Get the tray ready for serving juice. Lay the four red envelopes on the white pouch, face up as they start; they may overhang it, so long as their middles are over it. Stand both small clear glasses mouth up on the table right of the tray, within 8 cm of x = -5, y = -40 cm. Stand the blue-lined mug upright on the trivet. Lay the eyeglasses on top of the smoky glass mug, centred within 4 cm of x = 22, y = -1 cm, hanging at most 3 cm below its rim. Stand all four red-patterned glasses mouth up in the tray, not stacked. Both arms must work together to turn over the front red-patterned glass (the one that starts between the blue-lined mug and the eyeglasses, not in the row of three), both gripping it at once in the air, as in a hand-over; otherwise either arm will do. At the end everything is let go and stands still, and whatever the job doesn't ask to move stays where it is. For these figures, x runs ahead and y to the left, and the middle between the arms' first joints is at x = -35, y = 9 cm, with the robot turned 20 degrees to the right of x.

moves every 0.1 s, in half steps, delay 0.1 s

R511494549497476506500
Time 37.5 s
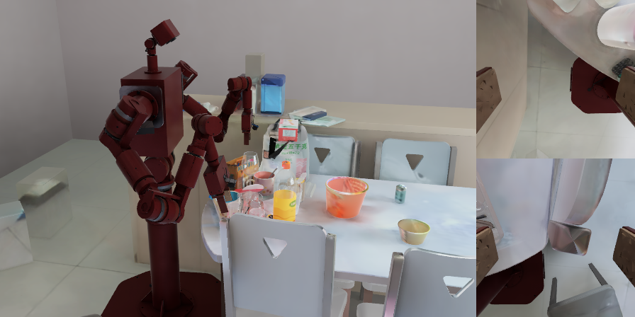C520 R492673608527596499486503401074e452660575 L513683813500600498488498401074e481667843

R525486598493450513500
R526484612491442513500
R524484612491444511500e584462567
R518488613492444503500e569466565
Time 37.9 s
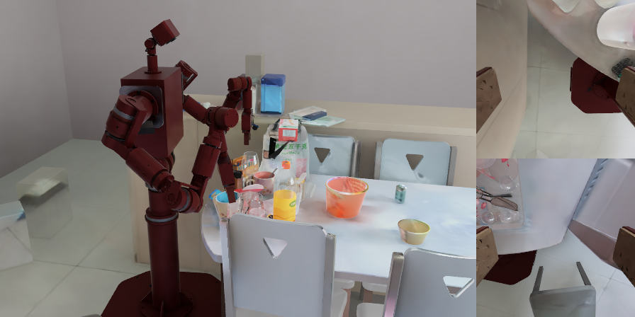C520 R495672627517598502520498402074e466657587 L513683812500600498488498401074e481667843

R512494611492442499500
R508498612493442495500
R504500612495442490500
R500502611495444489500
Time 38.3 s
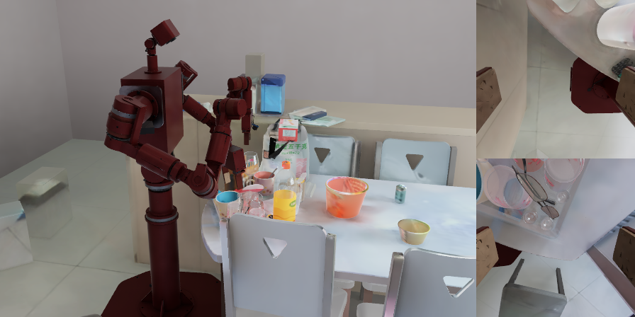C520 R497672651517599504559493420074e477652601 L513683812500600498488498401074e481667843

R500502611495444487500
R498504613496442484500e515502581
R498504611496442484500e507508584
R496504613497444486500
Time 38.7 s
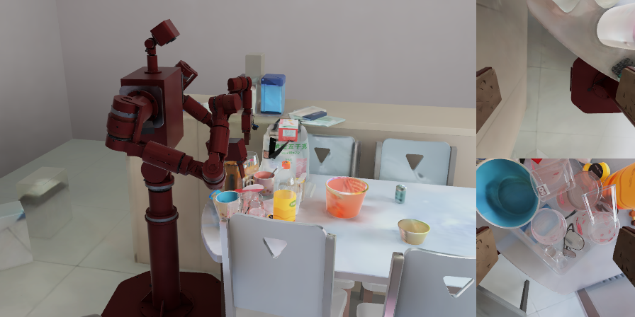C520 R497673674524597510587483454074e482651616 L513683812500600498488498401074e481667843

R496504613497444486500
R498504611497444486500e500498572
R498504611495444487500e492504575
R499500563497470492500
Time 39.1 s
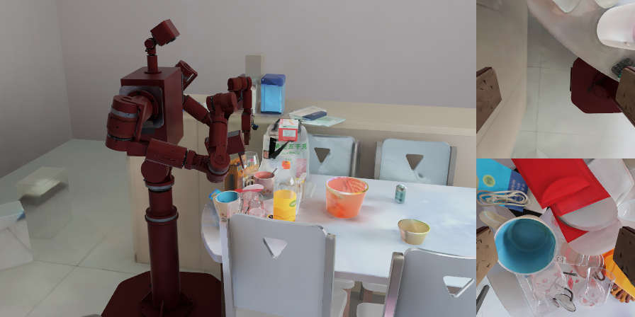C520 R497675698527595518596474495074e483651630 L513683812500600498488498401074e481667843

R500496514500494498500
R502496502
R502496502
R502496502
R502498502
hold
R505534511481488488500
R511570523459474478500
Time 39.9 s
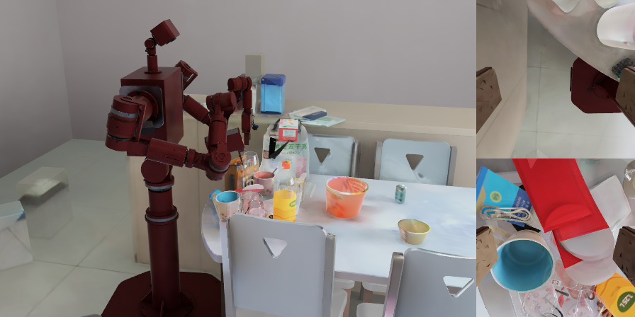C520 R496677704528594518595470506074e482651636 L513683812500600498488498401074e481667843

R511578529453470475495e481508568
R509578529453470475495e475512569
R514572517468476479500
R523566506480482480500
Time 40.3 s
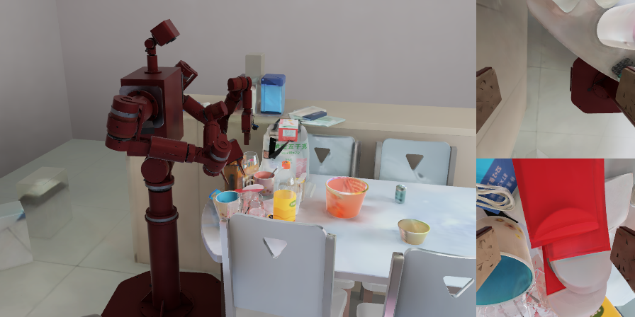C520 R499693709544590495584461537071e479652647 L513683812500600498488498401074e481667843

R532556495492488481500e476542484
R533548490502492484500e472554465
R531536493505494487500
R530524497503494490500
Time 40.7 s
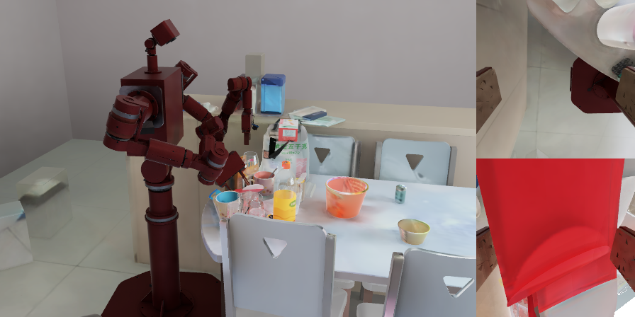C520 R506704709556583495575452546070e475659644 L513683812500600498488498401074e481667843

R530512501e479528492
R531504505e474528505
R515504504500502500460
R502500502500500500460
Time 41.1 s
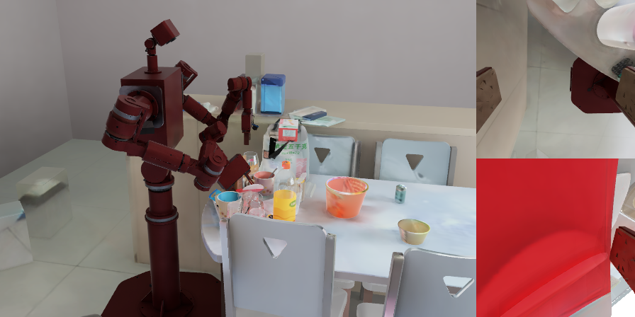C520 R512706709559581497572449547057e472663642 L513683812500600498488498401074e481667843

R500500500500500500460
R500500500500500500466
R500502500500498500473
R500502500500498500474
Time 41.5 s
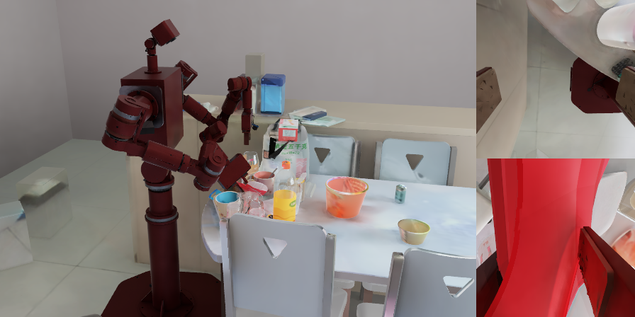C520 R513706710560580498572448546027e472663642 L513683812500600498488498401074e481667843

R500502500498500502474
R504490502500498498490
R510480503501494492490
R514478502501494490477e483518496
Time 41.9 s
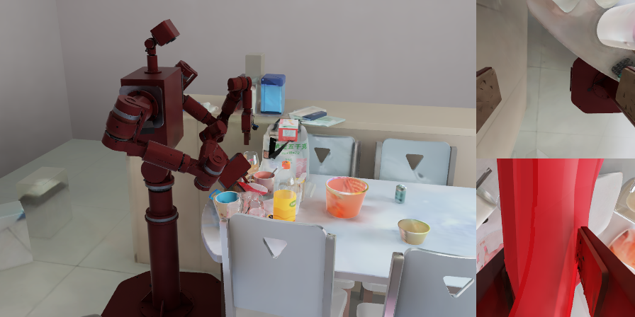C520 R513704710561579499571447547021e472663642 L513683812500600498488498401074e481667843

R514478500501494492482e476526499
R511472495503496492484
R511464493503496490486
R515460486501494490490e491512487
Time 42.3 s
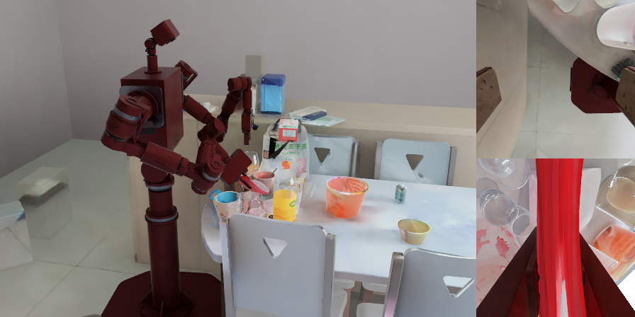C520 R516699710566575502565442549011e470666640 L513683812500600498488498401074e481667843

R516458482499492490490e484518486
R525468467493490491490
R535476452487486491490
R549486452497488490490e492514443
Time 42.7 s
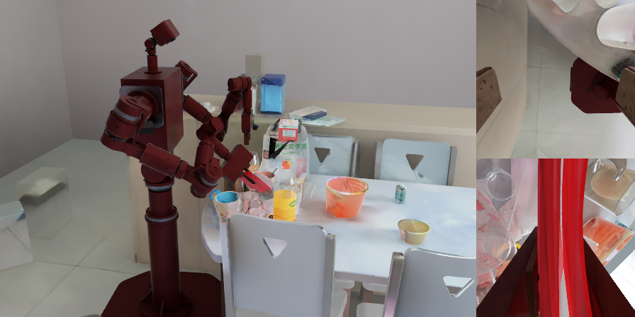C520 R520692704571571505557439556011e469668635 L513683812500600498488498401074e481667843

R560494457507492489490e471530439
R550508475511506505490
R541516492514518521490
R533518506517524526490e495500549
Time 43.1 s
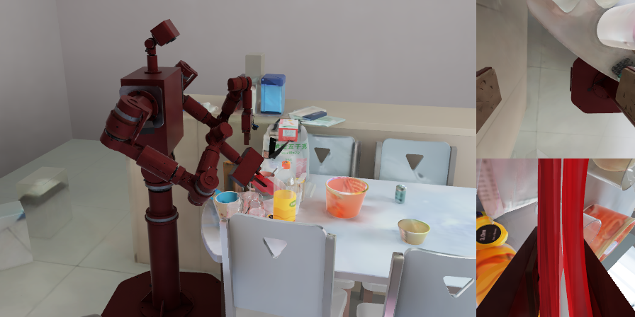C520 R532692696571570508557437553011e467670627 L513683812500600498488498401074e481667843

R528520513517526530490e496496559
R518522520525524525490
R515520525532524517490
R511520525536524512490
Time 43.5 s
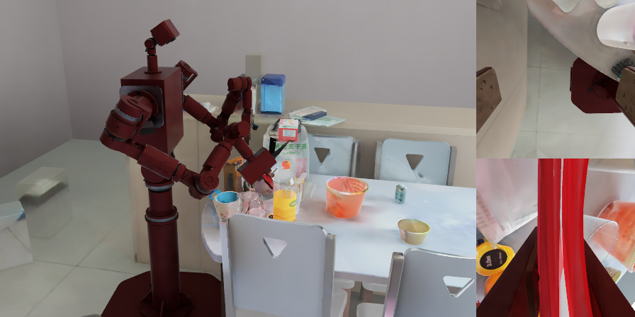C520 R538695699558581509576442530011e467669636 L513683812500600498488498401074e481667843

R507520527539522510490
R504512516523512504490
R500504504
hold
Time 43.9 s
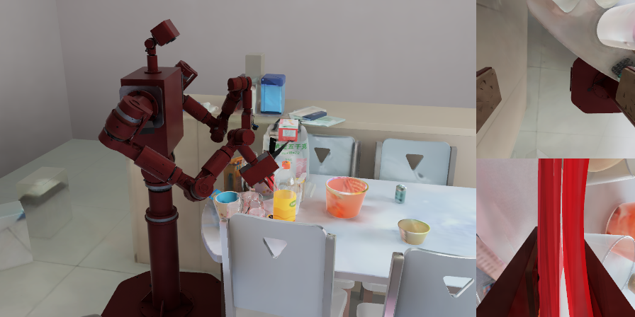C520 R538699704555581519582443508011e463672638 L513683812500600498488498401074e481667843

hold
R500512500
R500522500
R500526500
R500526500
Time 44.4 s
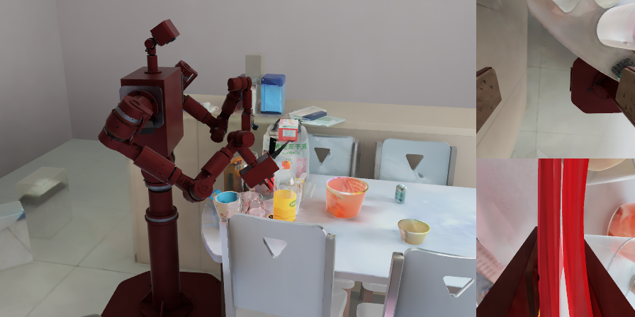C520 R539701704555581519581443508011e462673638 L513683812500600498488498401074e481667843

R490518497498500520521
R479508496496500541521
R478502498496500541511
R474506497498500534500
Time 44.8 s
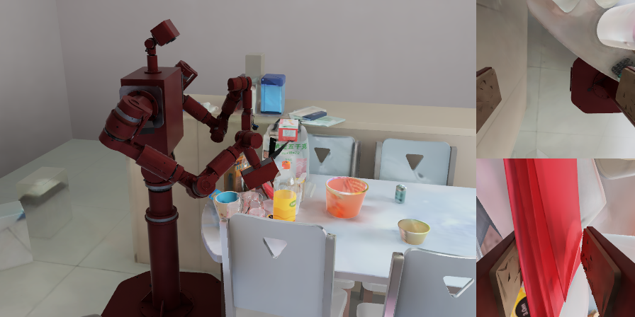C520 R536706703539591517591460508033e465669641 L513683812500600498488498401074e481667843

R472508497497500532500
R472508497497500532500
R486502500500500518500
hold
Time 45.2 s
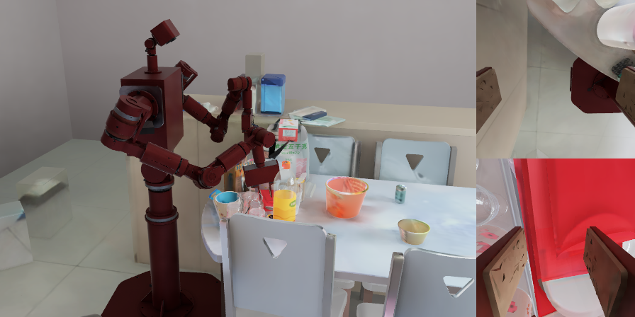C520 R530708702516597515598482508035e470663645 L513683812500600498488498401074e481667843

hold
hold
R500472500499500494506
R500442500501500490506
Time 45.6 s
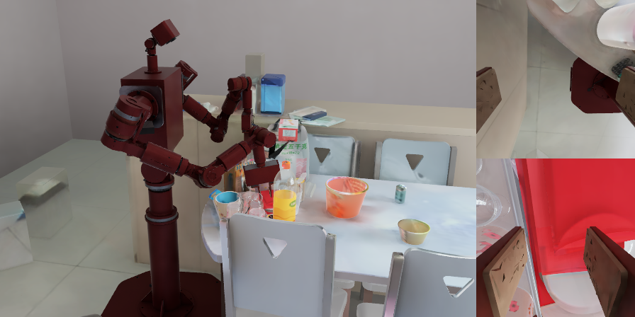C520 R530707702516597515598482508037e471662645 L513683812500600498488498401074e481667843

R499436494499502490500
R497436488495504490500
R486438463483512496509
R476442442474522499509
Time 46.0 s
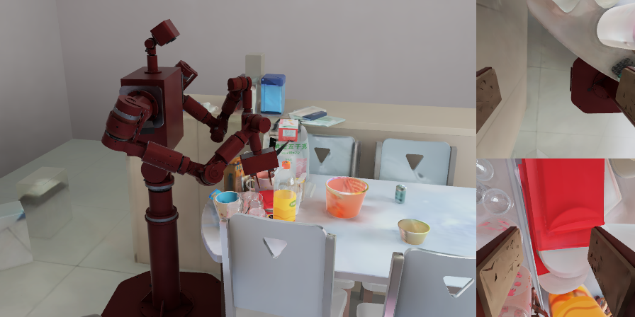C520 R529693699523597511597477506044e473660645 L513683812500600498488498401074e481667843

R468454425468530499508
R462466410462534500506
R459486402458536503506
R457502400456538503505
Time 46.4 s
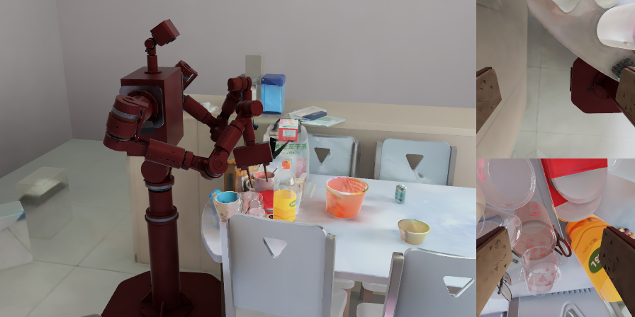C520 R521684681521596480597476489057e477655645 L513683812500600498488498401074e481667843

R476502444476522501500
R497500488494504501500e495506507
Re495504509
hold
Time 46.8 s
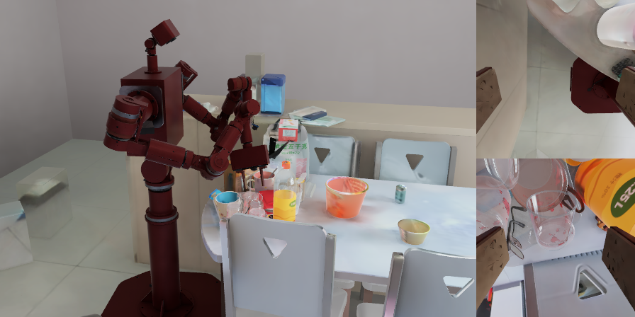C520 R517684671517591463595474480060e477655645 L513683812500600498488498401074e481667843

hold
hold
R501518492490504501500
R504534483478506504500
R504538481474506505500
